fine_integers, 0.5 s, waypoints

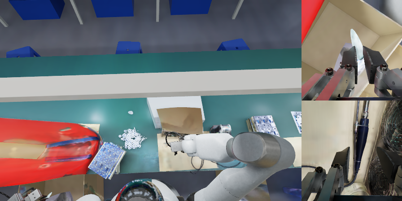R 331 -213 90, 26 2 -97, 96 11 26, 41. L 54 572 78, 19 -23 -95, -76 -65 0, 13. Camera 76 -39 1175, 47 0 -88, -3 -100 -2
33095,-21271,8992,19680,21948,2854,4092,5408,57177,7828,27090,-12585,4145,1310

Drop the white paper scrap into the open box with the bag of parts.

33122,-21270,8998,19670,21952,2863,4168,5889,58167,-997,27623,-12828,2934,0
